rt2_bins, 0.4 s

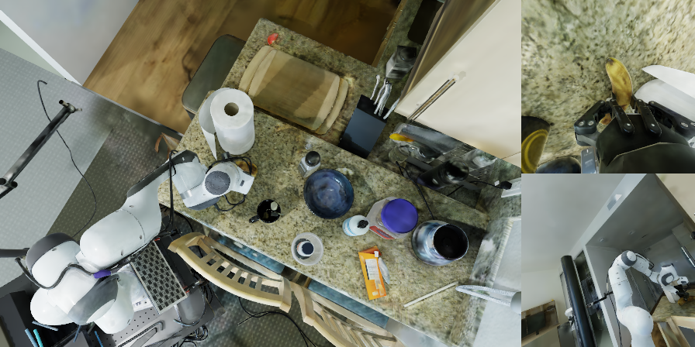R 563 151 29, 24 26 -94, 20 93 31, 34. Camera 477 -153 1274, 12 18 -98, 84 -54 1

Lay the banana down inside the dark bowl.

0 133 90 200 128 128 110 155
